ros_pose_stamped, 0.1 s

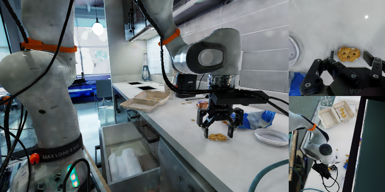R 452 -244 8, 0 -1 -100, -78 62 -1, 75. Camera -15 -466 269, 56 80 -22, 81 -58 -4
pose: {position: {x: 0.4520, y: -0.2438, z: 0.0083}, orientation: {x: -0.435, y: 0.900, z: -0.003, w: 0.000}}
gripper: {position: 0.0747}

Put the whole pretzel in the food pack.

pose: {position: {x: 0.4503, y: -0.2431, z: 0.0084}, orientation: {x: -0.438, y: 0.899, z: 0.001, w: -0.001}}
gripper: {position: 0.0610}
